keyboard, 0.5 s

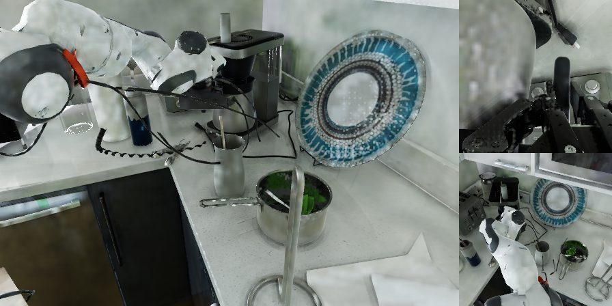R -96 400 1013, -1 72 69, -100 -1 0, 22. Camera 545, -1 52 85, 100 2 0

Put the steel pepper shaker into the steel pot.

> r2 z15
